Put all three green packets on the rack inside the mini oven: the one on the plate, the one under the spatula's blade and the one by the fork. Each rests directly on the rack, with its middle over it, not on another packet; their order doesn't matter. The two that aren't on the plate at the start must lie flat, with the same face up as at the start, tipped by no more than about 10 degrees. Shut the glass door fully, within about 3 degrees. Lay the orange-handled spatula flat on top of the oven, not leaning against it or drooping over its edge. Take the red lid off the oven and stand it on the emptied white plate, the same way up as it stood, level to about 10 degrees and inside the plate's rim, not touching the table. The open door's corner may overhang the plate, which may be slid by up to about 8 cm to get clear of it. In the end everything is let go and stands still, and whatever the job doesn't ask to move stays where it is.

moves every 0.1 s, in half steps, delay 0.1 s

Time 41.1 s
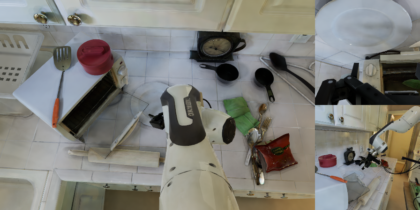C566 R500689332449571548432501427087e512572212

R576490501494504495500
R579488504494504495500
R583488505492506494500
R593490505492506491500
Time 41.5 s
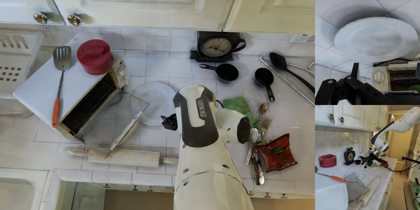C566 R511690330452574547430500429087e514572212

R576490507494504495500
R577492505494504495500
R584494503492504494500
R596498504491504493500
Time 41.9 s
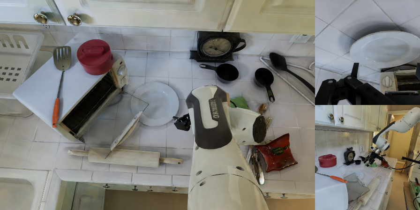C566 R525690329456577546428501431087e517572211

R581498508492504494500
R585500509492504494500
R588502508492504494500
R597502506491504493500
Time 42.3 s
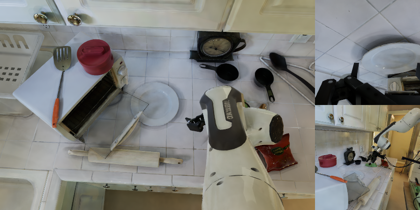C566 R535690328459580545427501432087e519572212

R582502509492504494500
R586502507492504494500
R589502507491504493500
R600502505491504493500
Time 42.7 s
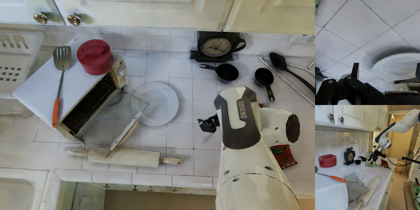C566 R547691326462582543425501434087e521573213

R585502509492504494500
R588502508492504494500
R592504506489504494500
R602502507488506493500
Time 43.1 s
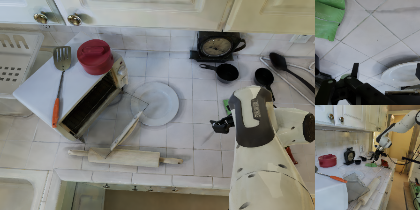C566 R559691325466584542424501435087e524575215

R588502508491504493500
R591502508491504493500
R593504505491504493500
R600504505489506494500
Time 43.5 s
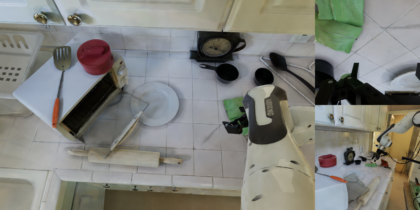C566 R572692323469587539422501437087e527577218

R587502505491504495500
R581502508491504495500
R572502509492504494500
R565502511492502494500
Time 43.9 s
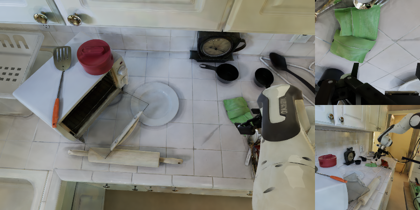C566 R583692322472588537421500439087e530579221

R558502510492502494500
R551502510492502497500
R545500508492502497500
R541500509492502497500
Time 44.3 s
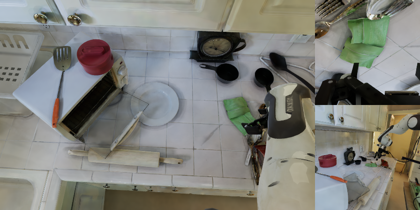C566 R588693322473589536421501439087e531580223

R539500508494502495500
R537498509495502496500
R537498509495502496500
R532498508495502496500
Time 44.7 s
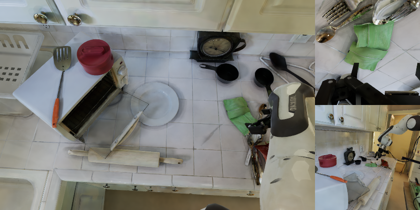C566 R591693322474590536420501440087e532582224

R528498507495502496500
R522498507
R517498508
R517498508
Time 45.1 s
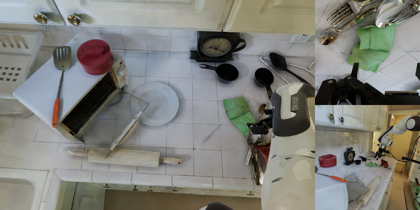C566 R593693322474590535420501440087e533582225

R517498508
R514498508
R509500507
R505500504
